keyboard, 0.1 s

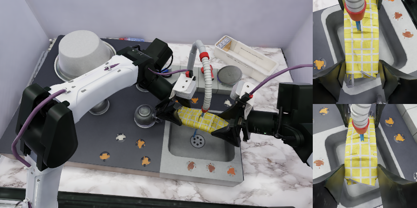R 179 521 252, -80 45 38, 43 0 90, 57. L 82 542 300, 78 48 -40, -45 -2 -89, 58. Camera 695, 0 85 52, 100 0 0

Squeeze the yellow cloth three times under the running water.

R> f1 x41 L> f1 x41
